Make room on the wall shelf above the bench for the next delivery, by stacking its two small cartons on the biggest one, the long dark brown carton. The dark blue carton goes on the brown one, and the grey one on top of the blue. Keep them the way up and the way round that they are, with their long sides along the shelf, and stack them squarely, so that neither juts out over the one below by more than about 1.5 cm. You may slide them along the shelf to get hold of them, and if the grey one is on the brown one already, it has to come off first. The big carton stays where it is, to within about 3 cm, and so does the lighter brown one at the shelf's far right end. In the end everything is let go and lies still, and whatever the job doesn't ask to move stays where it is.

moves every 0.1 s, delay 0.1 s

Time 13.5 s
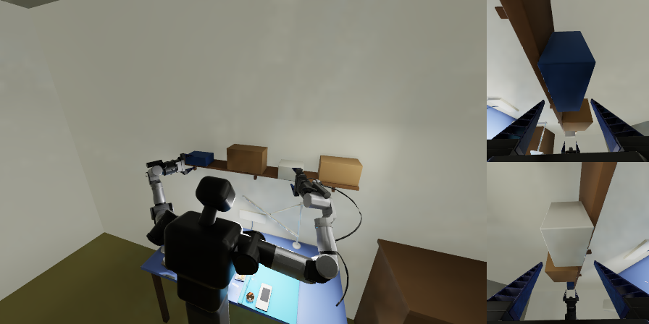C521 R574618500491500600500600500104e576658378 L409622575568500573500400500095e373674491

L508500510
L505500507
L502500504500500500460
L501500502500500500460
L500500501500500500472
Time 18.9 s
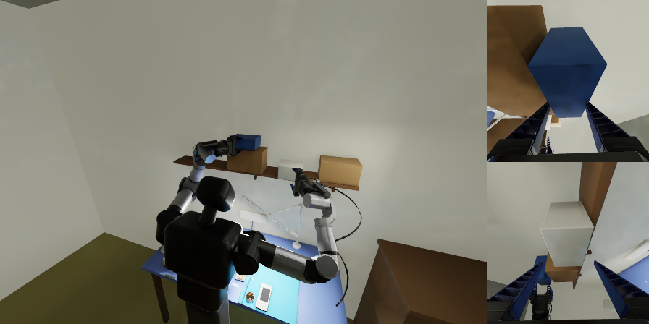C521 R574618500491500600500600500104e576658378 L501578540571500570500400501067e420636499

L504505499
L502505500e505506500
L502506500e505507501
L501507501
L500505501
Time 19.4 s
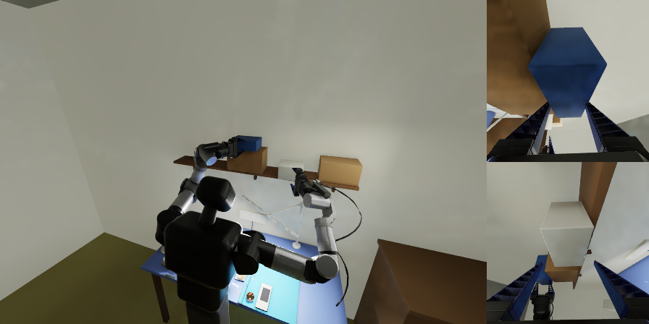C521 R574618500491500600500600500104e576658378 L503581539571500570500400500067e421638500

L500503501
hold
hold
hold
L500500501500500500520
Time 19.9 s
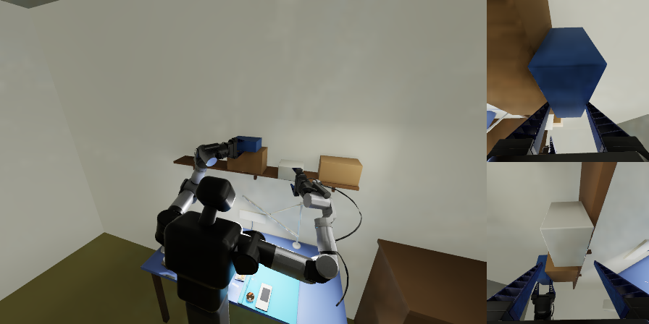C521 R574618500491500600500600500104e576658378 L502582539571500570500400500067e421639500

L500500500500500500520
L500501501500500501514
L500502500
hold
hold
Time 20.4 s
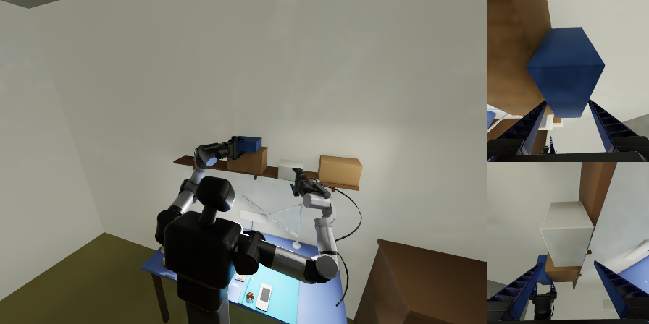C521 R574618500491500600500600500104e576658378 L502582540571500570500400500085e421639500

hold
L499500495
L497500489
L496499486
L496499487
L497499492500500499460
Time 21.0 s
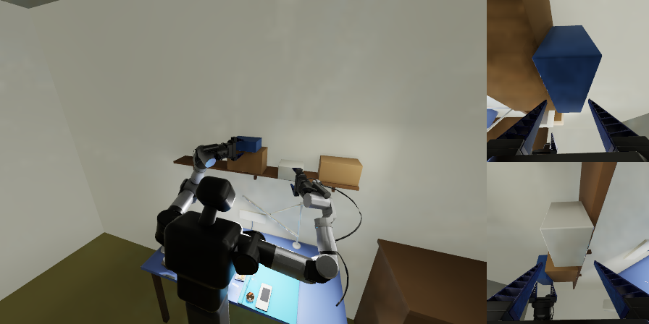C521 R574618500491500600500600500104e576658378 L501582535571501570501400500085e421639500

L499499497500500499460
L499499500500500500467
L499500501500500500486
L499500501500500500495
hold
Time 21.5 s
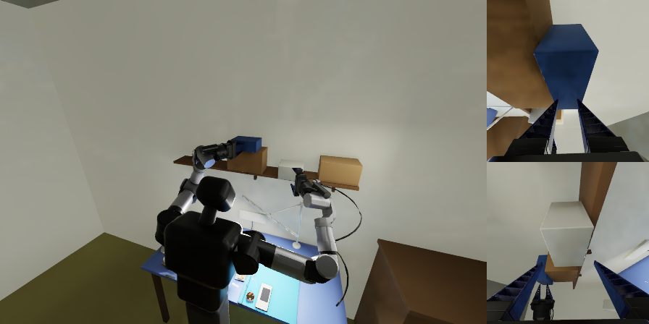C521 R574618500491500600500600500104e576658378 L501582534571500570500400500039e421638500

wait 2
L502500505
L504500510
L503501508
L503502507
L503502507
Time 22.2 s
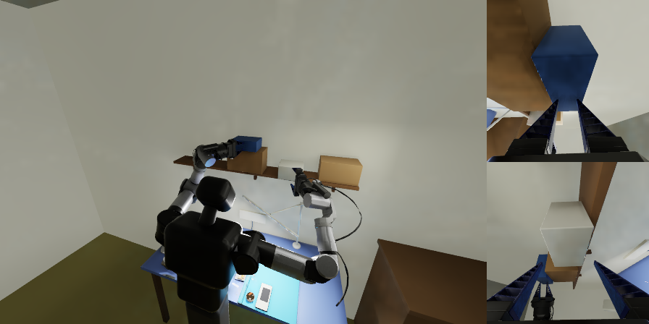C521 R574618500491500600500600500104e576658378 L502581537571500570500400500039e421639500

L503502508
L502502506
L502502506
L502502506
L503502507
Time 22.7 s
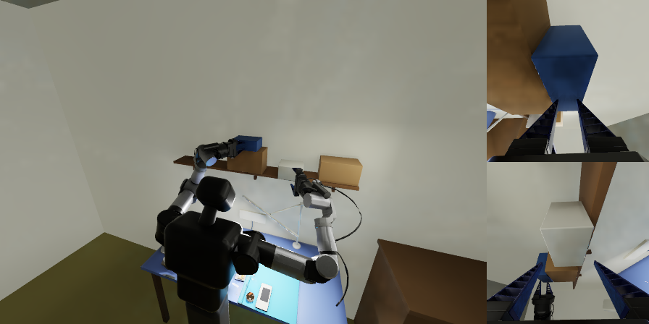C521 R574618500491500600500600500104e576658378 L502581540572500570500400500039e421639500

L503502507
L502502504
L501502502
hold
hold
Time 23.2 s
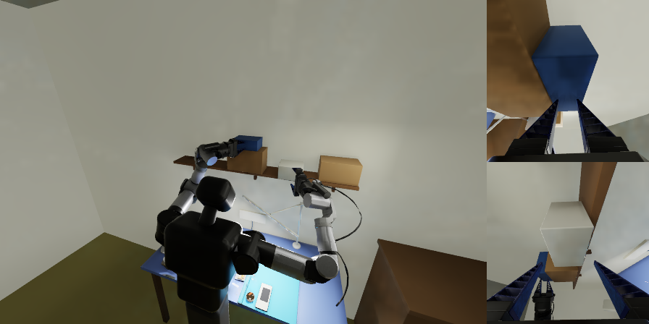C521 R574618500491500600500600500104e576658378 L503581541571500570500400500039e420639500

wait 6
L494500494500500500509
L488500488500500500509
L476497486500500499521
L467497488501501499516
L474497493501500499508
L474497499500500499513
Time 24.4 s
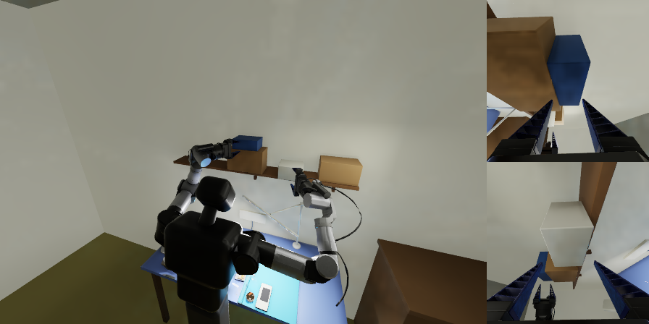C521 R574618500491500600500600500104e576658378 L492582537571500571500400500062e414640501

L469498503500501500513
L467497506501500499508
L469498504500500499514
L466498504500500500513
L468496504501500499507
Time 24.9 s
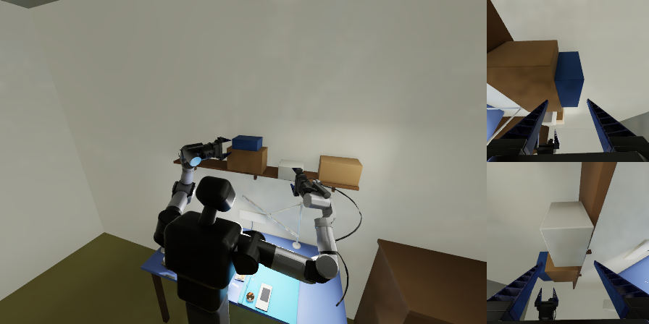C521 R574618500491500600500600500104e576658378 L477582540571501570501400501086e406642502

L474498503501500499512
L478499502500500500511
L480498502500500500506e481500498
L484498502e482500498
L487499502
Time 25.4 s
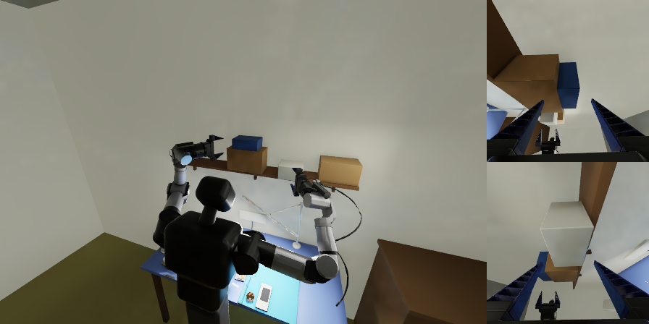C521 R574618500491500600500600500104e576658378 L466582542571501570501400500097e398643502

L493499500
L493498500501500499506
L493498500500500499506
L493498499
L493498499e488499498
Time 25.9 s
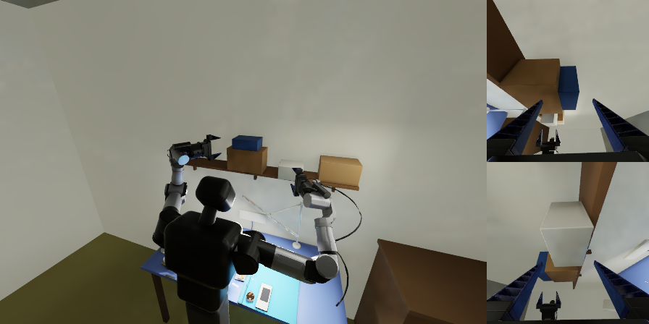C521 R574618500491500600500600500104e576658378 L462582543571500570500400501103e394644501

L493498500e487499497
L493499501
L497500500
L498498499
L499498498
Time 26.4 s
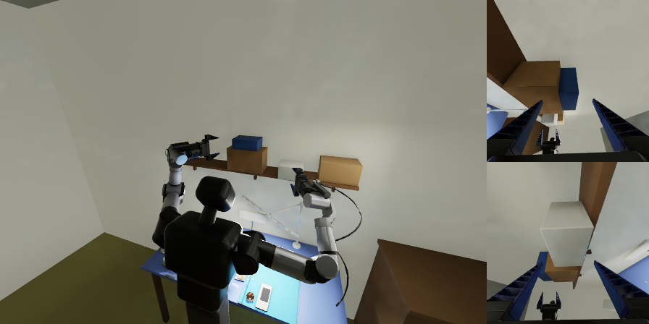C521 R574618500491500600500600500104e576657379 L460582543571501570500400501103e391644501

L499498498
L499498498
L499498498
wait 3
R499501506
R498501512
R498502513
R499501513
R499501513
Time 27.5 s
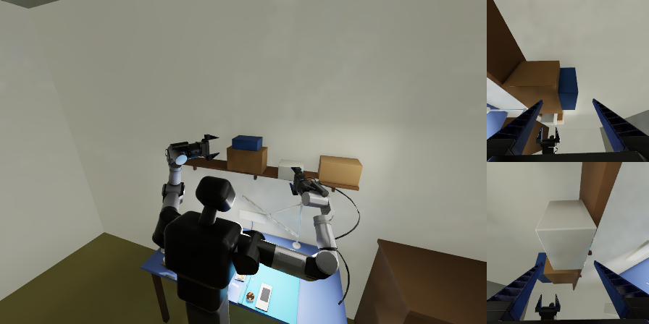C521 R573619505491500600500600500104e576655380 L460582543571500570500400501103e391644501

R499501512
R500501507
R500500507
R500499509
R500500509
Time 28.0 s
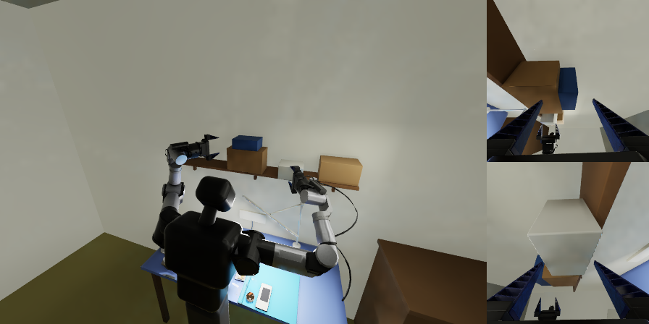C521 R573619510491500600500600500104e577651383 L460582543571500570500400501103e391644501

R501500506
R501500504
R500500505
R500500503500500500469
R500500501500500500469
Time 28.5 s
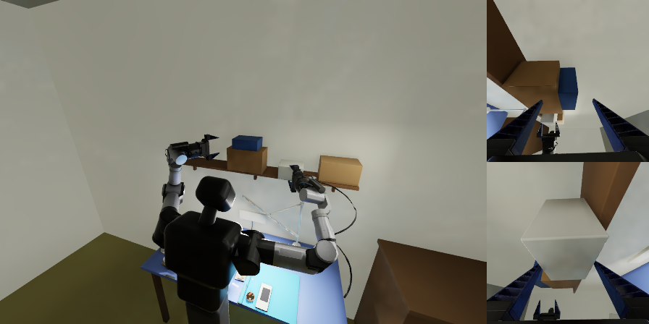C521 R573619512491500600499600500093e577649384 L460582543571500570500400501103e391644501

R500500500500500499480
R500500500500500499485
R500500500501500500486
R500500500501501500486
hold
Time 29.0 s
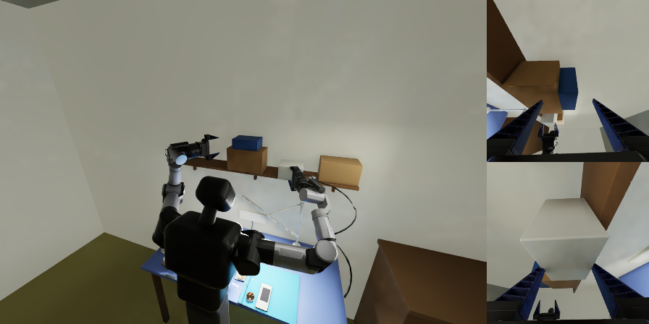C521 R573619513491500600500600500087e577649384 L460582543571500570500400501103e391644501

R500494500
R500489500
R500484500
R500482500
R500486500
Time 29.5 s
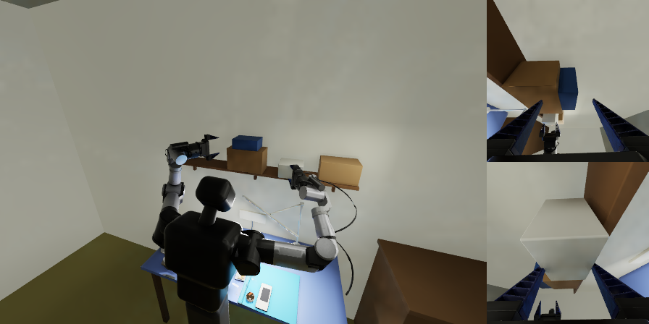C521 R573615513491501600500600499087e577646385 L460582543571500570500400501103e391644501

R500492500
R500497500
R500497500
R500497500
R500497500
R500498499
R500498499
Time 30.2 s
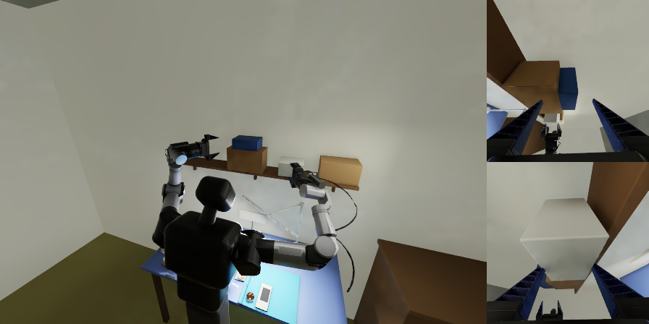C521 R573613513491500600500600500087e577645385 L460582543571500570500400501103e391644501

hold
hold
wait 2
R498494501
R497488502
R496484501
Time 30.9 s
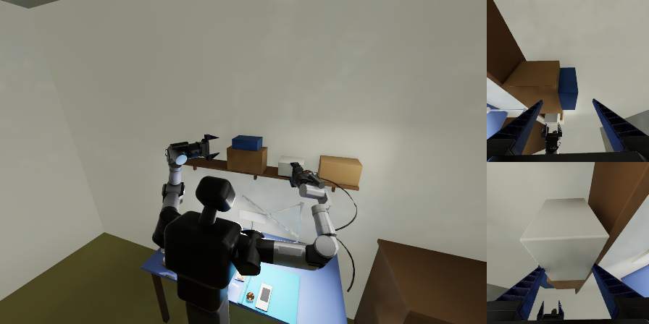C521 R572611513491500600500600500087e576643385 L460582543571500570500400501103e391644501

R497487501
R496487501
R497486502
R497485502
R497486501
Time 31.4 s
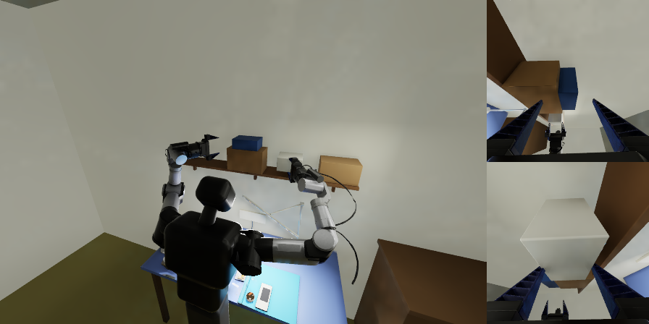C521 R571604514491500600499600500087e575636386 L460582543571500570500400501103e391644501

R496486501
R497485501
R497484501
R498488501
R497488501
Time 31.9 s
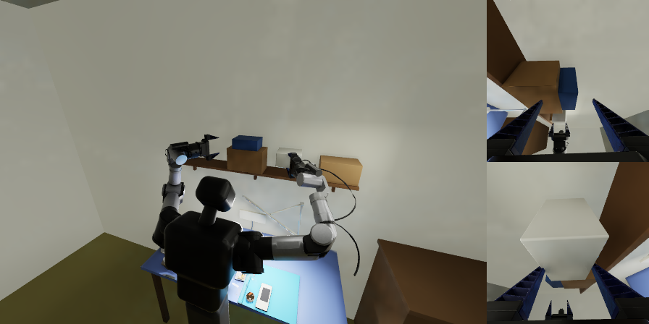C521 R569597514491500600500600500087e575632388 L460582543571500570500400501103e391644501

R497488502
R496485501
R496484501
R496485501
R496485501
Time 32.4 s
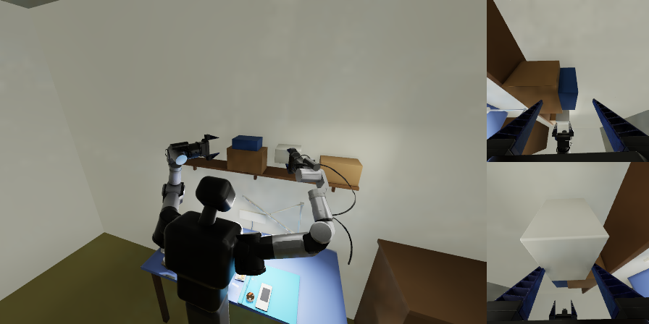C521 R567590515491500600500600500087e575632394 L460582543571500570500400501103e391644501

R496485501
R496487502
R496487502
R497487501
R496485501
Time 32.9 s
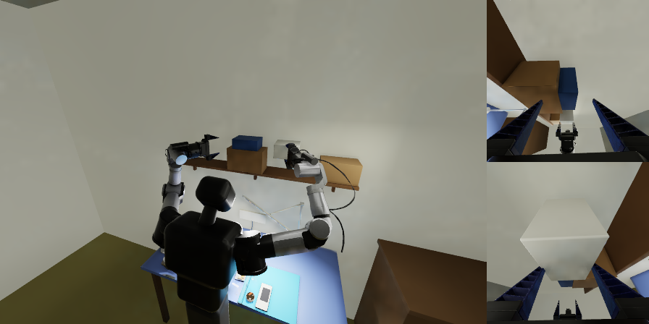C521 R564583516491500600500600500087e574631401 L460582543571500570500400501103e391644501

R496485501
R496486502
R497486501
R496486501
R496486501
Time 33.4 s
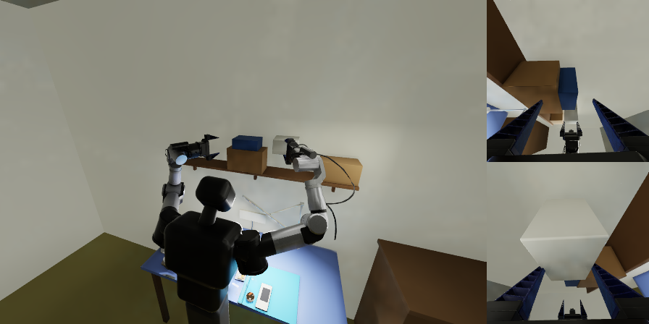C521 R563576516491500600500600500087e573628407 L460582543571500570500400501103e391644501

R496487502
R495487502
R494487502
R494487502
R495487502
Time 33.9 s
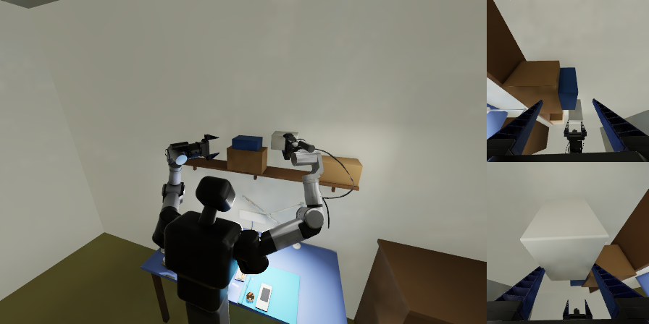C521 R560569517491500600500600500087e570624412 L460582543571500570500400501103e391644501

R495487502
R494486502
R495488502
R493490503
R491492504
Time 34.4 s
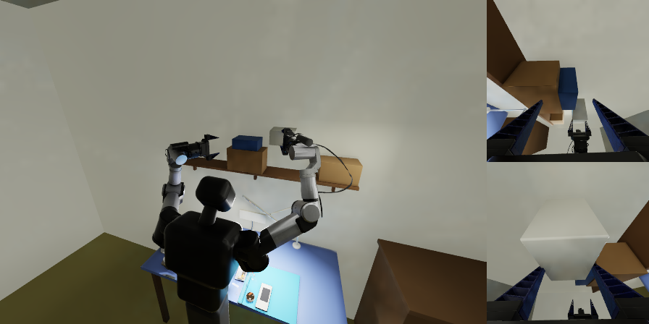C521 R557563519491499600500600501087e566620417 L460582543571500570500400501103e391644501

R488492504
R489492504
R489492505
R489492505
R489492504
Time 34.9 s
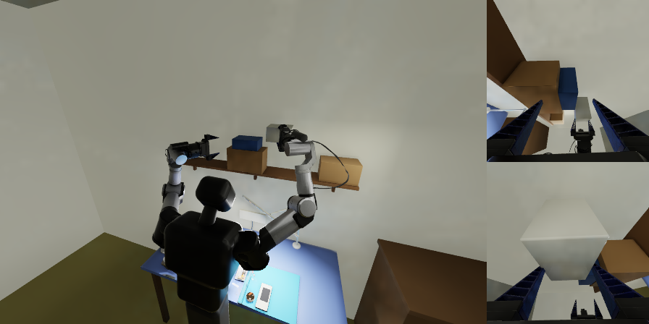C521 R551559521491500600500600500087e562617421 L460582543571500570500400501103e391644501

R491493503
R490496504499501500490
R488498505e493498511
R485499505e493500512
R484498505
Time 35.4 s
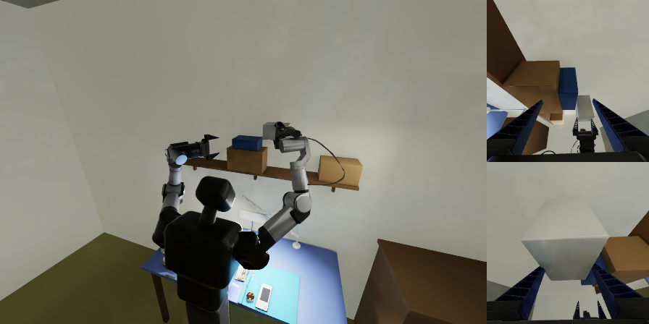C521 R545556523492500600500600500087e559614425 L460582543571500570500400501103e391644501

R486498505
R486498505
R486498505
R488499505
R487500505
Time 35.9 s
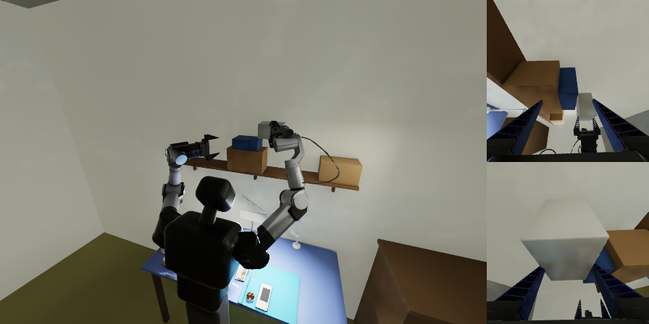C521 R539555526492500600499600500087e556613428 L460582543571500570500400501103e391644501

R487500505e494502511
R485500505e493502513
R485501505
R486501505
R486502506
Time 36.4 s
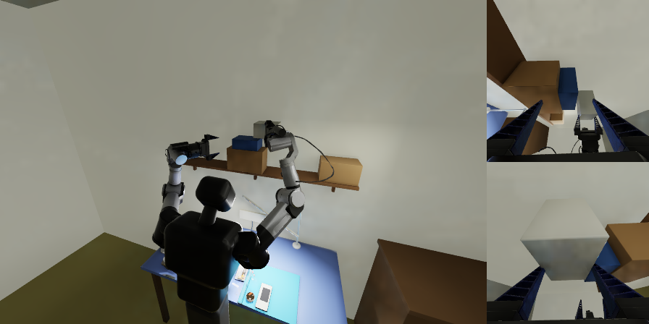C521 R532556529492500600499600500087e553613432 L460582543571500570500400501103e391644501

R485501505
R487500504
R487500505e492501510
R487500505e491502512
R485501505
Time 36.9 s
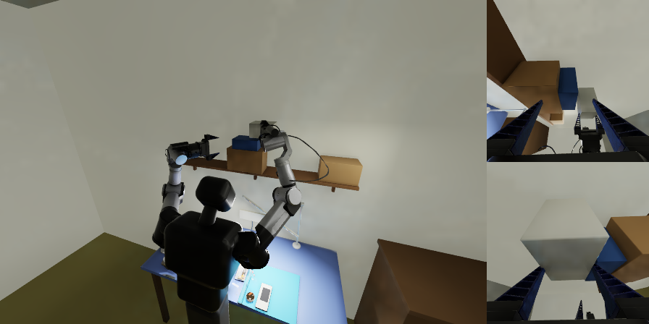C521 R525556531492500600500600500087e550613435 L460582543571500570500400501103e391644501

R486501505
R486501505
R486501505
R486500505
R487500505500501499490e489501510
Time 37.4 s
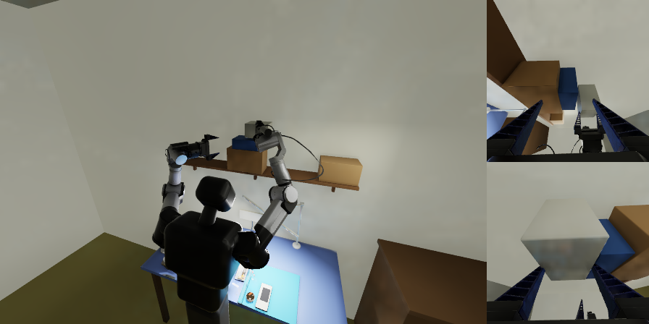C521 R519556534492500600499600499087e546613439 L460582543571500570500400501103e391644501

R487500505e489502510
R486501505
R487501505
R486501505
R486501505
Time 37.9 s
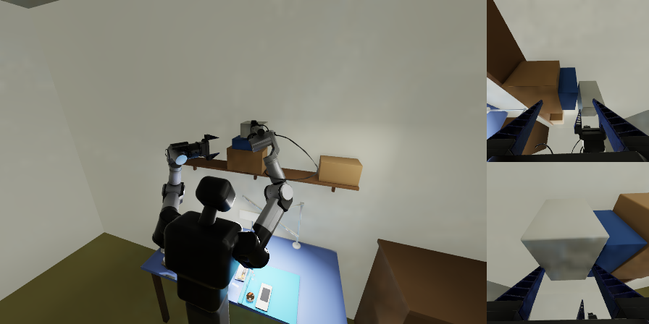C521 R512556536493500600500600500087e541613442 L460582543571500570500400501103e391644501

R488501505
R489500504e489502509
R490500504e489503509
R491501503
R495503503
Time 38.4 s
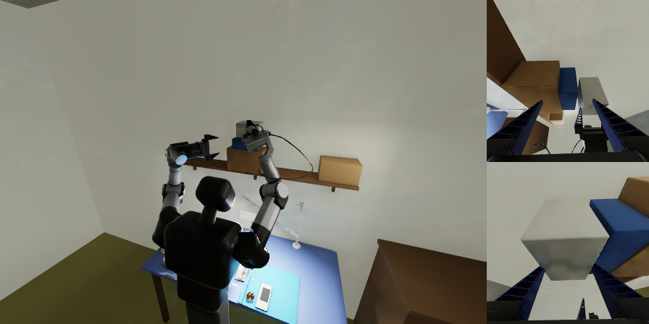C521 R506557539492500600500600500087e537613445 L460582543571500570500400501103e391644501

R495503502
R493505502
R495505503
R495504503
R496504502e494505507
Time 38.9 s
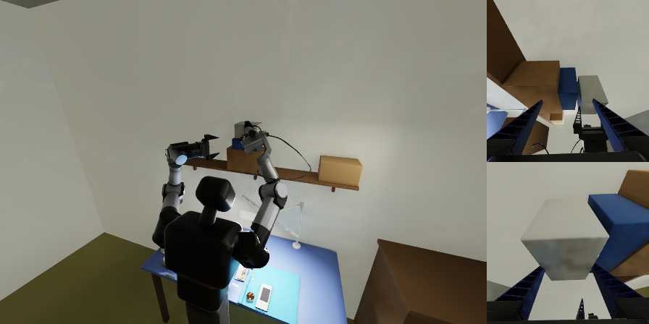C521 R503558540493500600500600500087e536614447 L460582543571500570500400501103e391644501

R496503502e494506507
R495503502
R497503501
R497504501
R497503502
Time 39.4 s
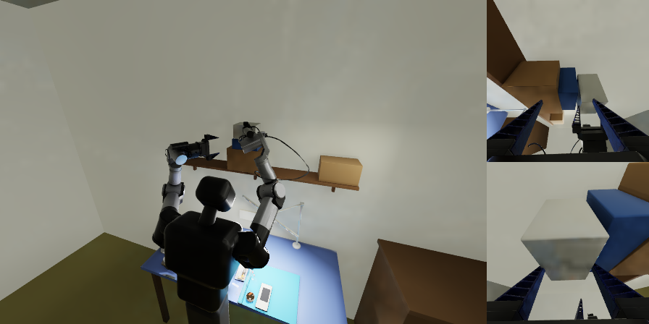C521 R501559540493500600500600500087e534616449 L460582543571500570500400501103e391644501

R498504502
R500505501
R500506500e499508506
R501506500e498508506
R499505500
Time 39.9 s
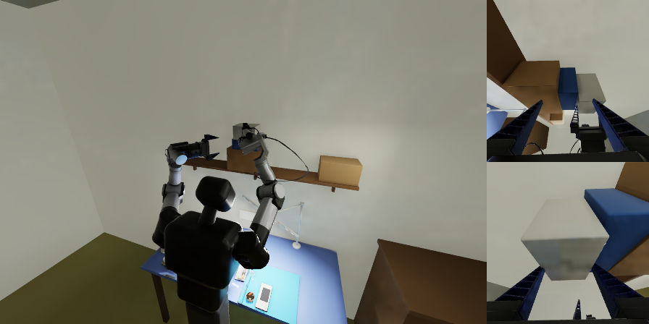C521 R501561541493500600499600500087e534617450 L460582543571500570500400501103e391644501

R500503500
R500502501
R501502501
hold
hold
R500501500500501500518
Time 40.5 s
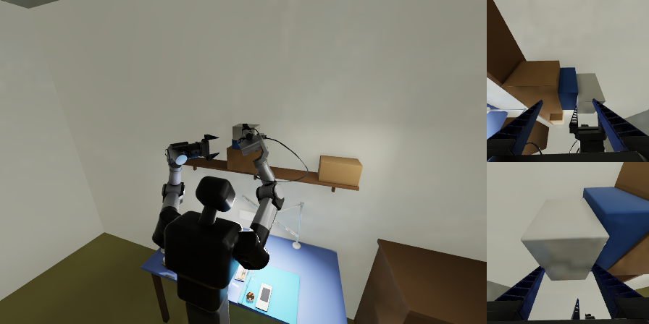C521 R501562541493500600500600500087e534619451 L460582543571500570500400501103e391644501

R500501500500501500518
R500502501500500499514
R500502501
hold
hold
